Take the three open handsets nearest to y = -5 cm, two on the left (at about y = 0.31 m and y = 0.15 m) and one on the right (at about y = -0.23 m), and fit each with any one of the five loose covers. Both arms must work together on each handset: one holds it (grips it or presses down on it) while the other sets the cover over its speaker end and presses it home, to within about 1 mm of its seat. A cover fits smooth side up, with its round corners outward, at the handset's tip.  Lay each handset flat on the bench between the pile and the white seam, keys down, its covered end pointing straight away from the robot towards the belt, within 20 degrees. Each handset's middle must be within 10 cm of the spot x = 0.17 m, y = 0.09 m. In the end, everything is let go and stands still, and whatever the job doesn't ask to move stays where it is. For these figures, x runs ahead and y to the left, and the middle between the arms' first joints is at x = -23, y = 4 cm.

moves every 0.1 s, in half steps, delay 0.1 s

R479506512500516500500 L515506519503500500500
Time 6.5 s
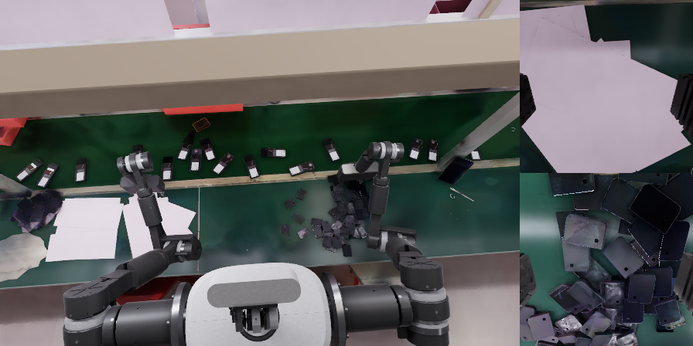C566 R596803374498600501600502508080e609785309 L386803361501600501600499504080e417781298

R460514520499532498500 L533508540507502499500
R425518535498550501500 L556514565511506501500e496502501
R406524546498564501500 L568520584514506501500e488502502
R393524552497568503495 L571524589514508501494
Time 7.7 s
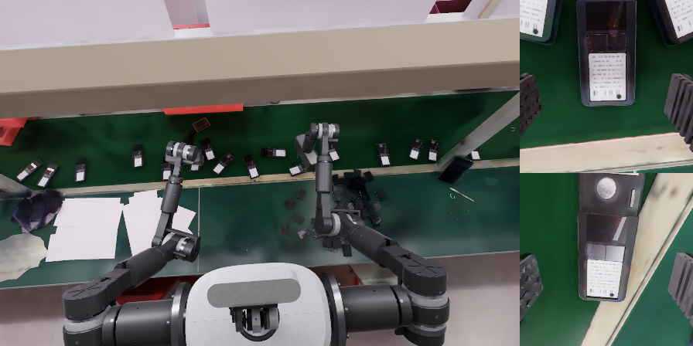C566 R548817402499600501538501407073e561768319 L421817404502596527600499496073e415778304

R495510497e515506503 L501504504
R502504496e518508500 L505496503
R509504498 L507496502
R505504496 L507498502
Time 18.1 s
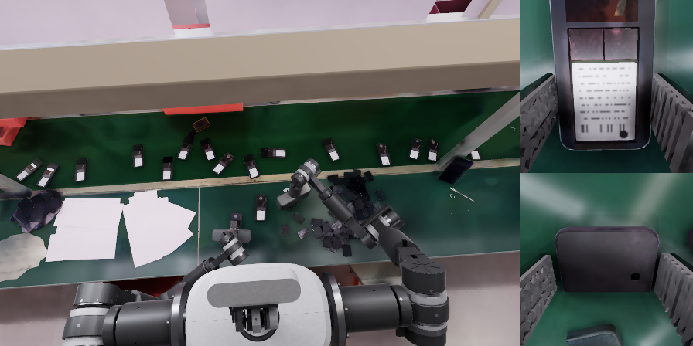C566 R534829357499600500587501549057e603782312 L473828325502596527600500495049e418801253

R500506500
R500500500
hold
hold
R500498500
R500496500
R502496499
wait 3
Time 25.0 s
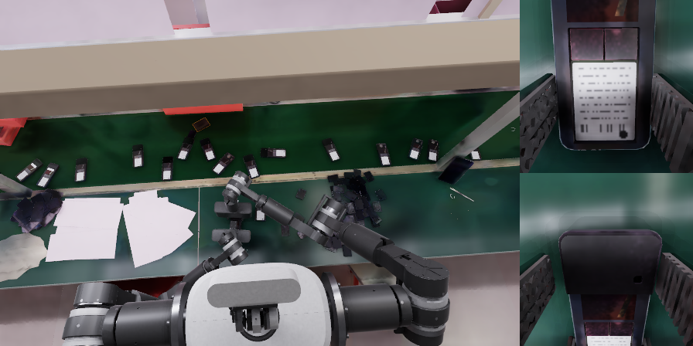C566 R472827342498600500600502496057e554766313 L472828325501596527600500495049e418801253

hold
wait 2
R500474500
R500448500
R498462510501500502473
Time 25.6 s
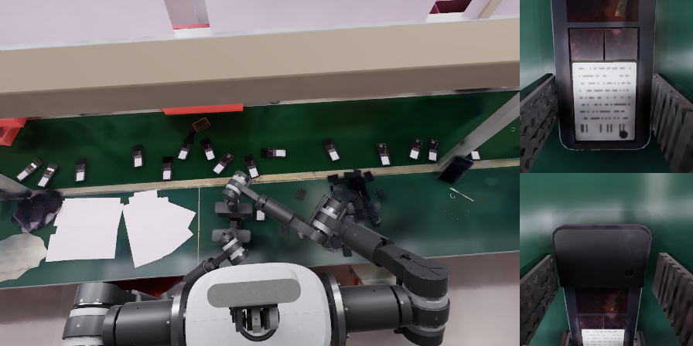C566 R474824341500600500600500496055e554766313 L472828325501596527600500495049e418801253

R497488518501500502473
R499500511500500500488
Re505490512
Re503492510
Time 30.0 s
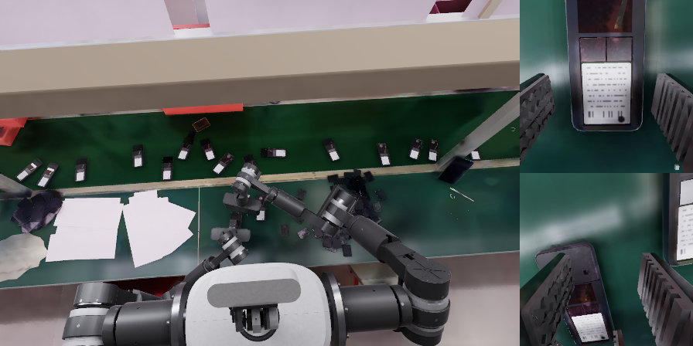C566 R485817345498600501596502472040e566766321 L472822326501596527600501493058e421800256

R637506496499534498507 L469470616503522500500
R636506489500526500500 L463488626503524500500
R636508486500526500505 L457494631503524500500
R636506486500526500500e610542461 L457496631501524502500
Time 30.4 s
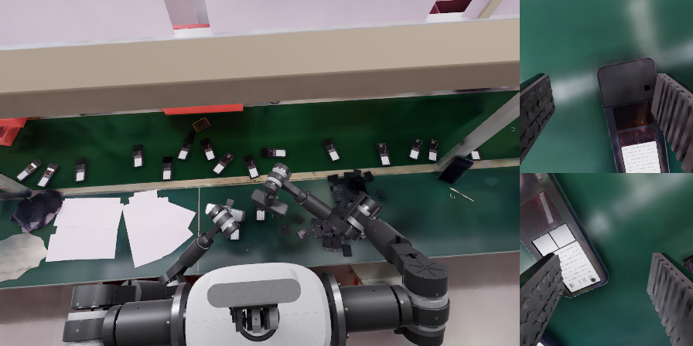C566 R512817344498600501586502449050e588775318 L467818347507596526597500474058e417796273

R634506486500524497505e606536459 L457496631501526502505e431456611
R628506483499524498500 L456494629501526502505e425448611
R589520489500516500500 L447494631503524503500
R552536494502508499500 L453494632501524502500
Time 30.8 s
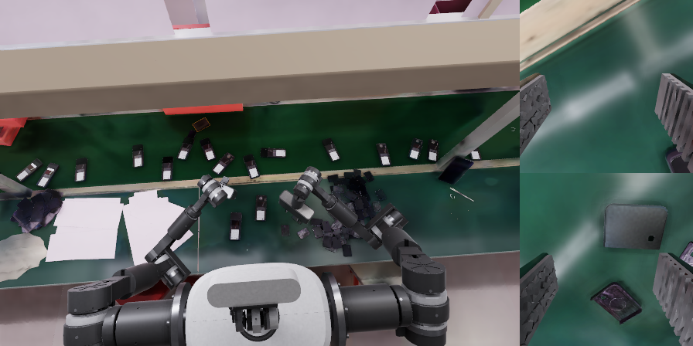C566 R537818342499600501576501435055e608782312 L460818373513596524589499455062e406787294

R522526495 L456494626501524502500
R507508496 L458492622501524502500
Re510490512 L469508582501514502500
Re513488515 L478524546501504502500
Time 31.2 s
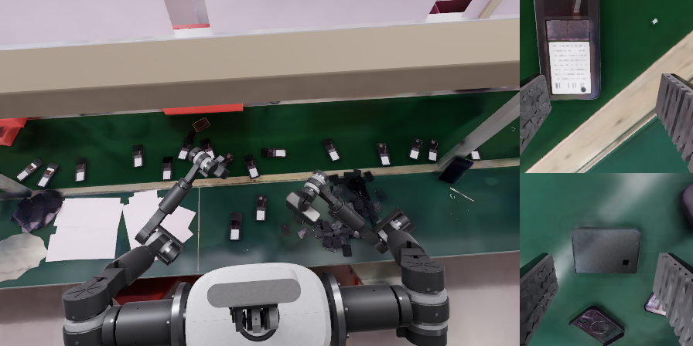C566 R541822341499600501574501433055e614783309 L453818397517596522579500439062e400776309

L493522516e485488510
L495506504e485492507
L495498504
hold
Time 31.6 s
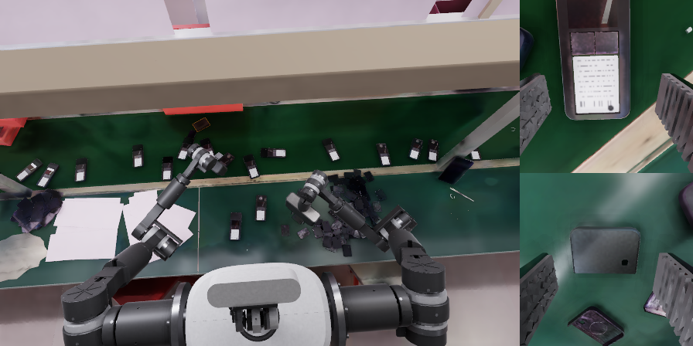C566 R541822341499600501574501433055e615782310 L451821400517596521578500438062e398773312

hold
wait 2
R498508501500502500508 L499506506
R498516501500502500508 L498512510500496500500
R500514500 L498510507
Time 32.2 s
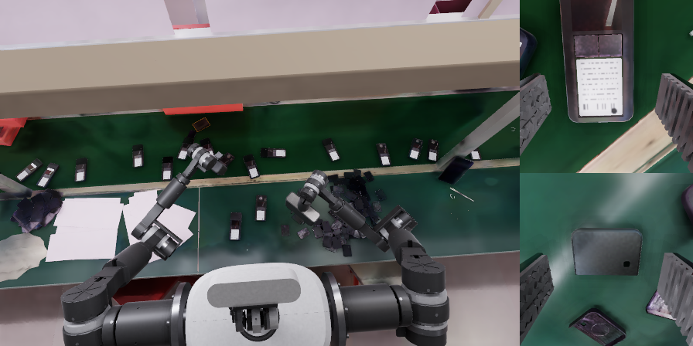C566 R541823341499600501574501433062e615782310 L451822401517596521579500438062e398772312

R500512500 L501508504
R500514500e511492507 L501508504500498500500
R502512499e512492508 L500508503e488496505
R503508500 L500508500e484496506
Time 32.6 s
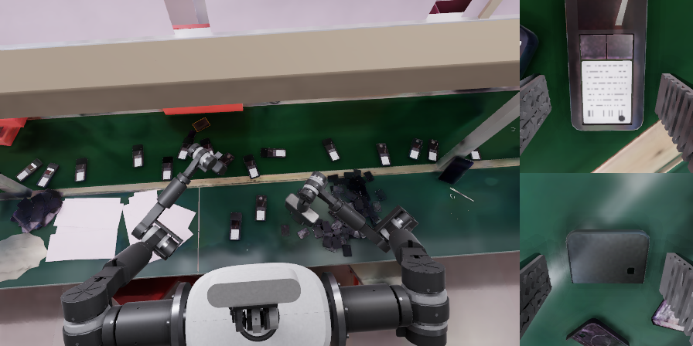C566 R541826341499600501574501433063e616782310 L451824402517596522580500440062e398772313

R500506500 L496504501
hold
hold
hold
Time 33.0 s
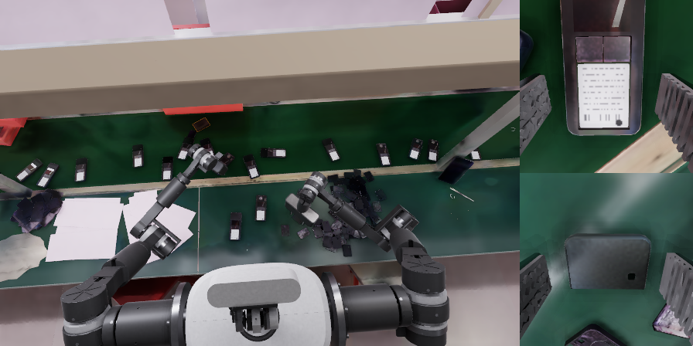C566 R541827341499600501574501433063e617781310 L451825402516596522580500440062e397771313

R500502500 L500502500
R502504499 L498506501
R502508499 L500512500
R500510500 L499516498
R500510500e508492506 L499516498
R502508499e510490510 L500514500
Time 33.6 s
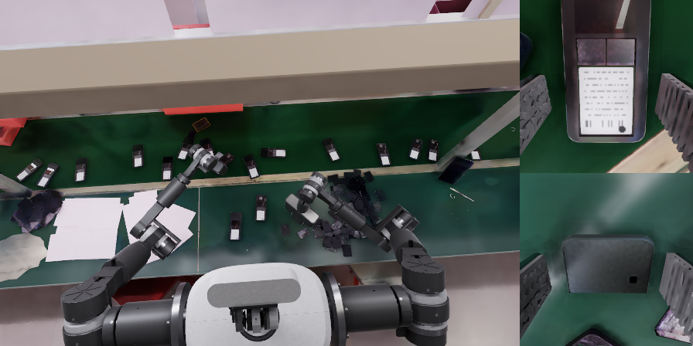C566 R541828341499600501574501432063e617781310 L451826403517596522580500440062e397772313

R503504503 L500508500
Le491498502
Le491498502
hold
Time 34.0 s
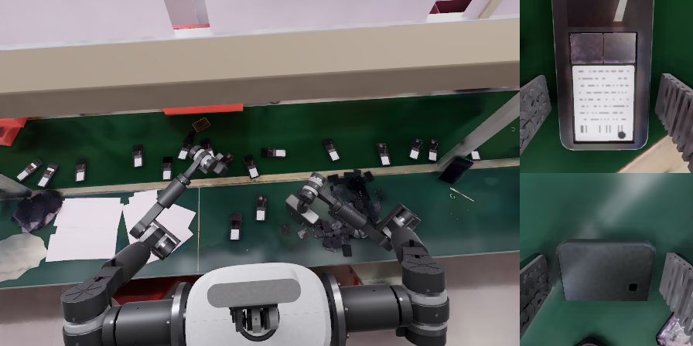C566 R541829341499600501574501433063e618780311 L451828403517596522580500440062e396772313

hold
hold
R500500500500500500460 L500500500500500500460
R500500500500500500460 L500500500500500500460
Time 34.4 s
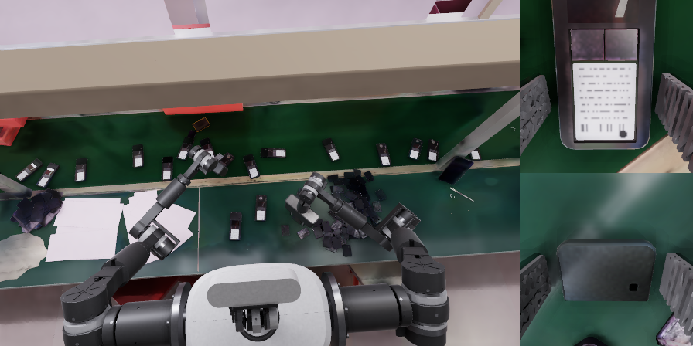C566 R541829341499600501574501433056e618780311 L451828403516596522580500440055e396772313

R500500500500500500460 L500500500500500500460
R500500500500500500460 L500500500500500500460
R500500500500500500460 L502500499500500500460
R500476500 L502472496
